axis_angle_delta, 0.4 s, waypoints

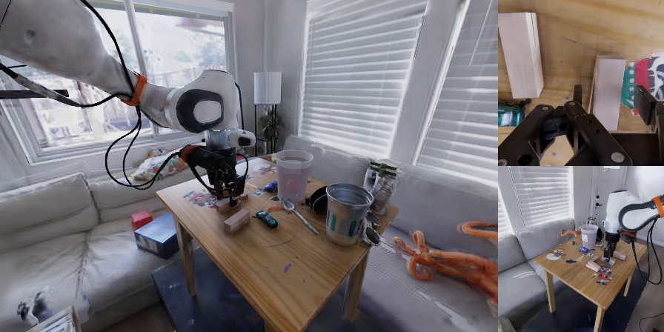R 514 41 33, 0 0 -100, -6 100 0, 55. Camera 201 -384 356, 64 66 -38, 71 -70 -2

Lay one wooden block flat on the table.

position: 0.0 0.0 0.0; rotation: -0.48 -0.15 0.86 0.4; gripper: 1.1
